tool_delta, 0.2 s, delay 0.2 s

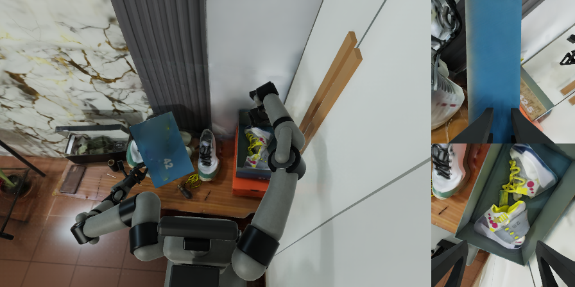R 200 915 622, -6 99 13, 93 1 36, 66. L -320 1167 540, 70 -19 68, 31 -78 -54, 13. Camera 1346, 1 87 49, 100 -1 0

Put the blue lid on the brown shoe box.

R500500500500500500501 L502504502498501501487
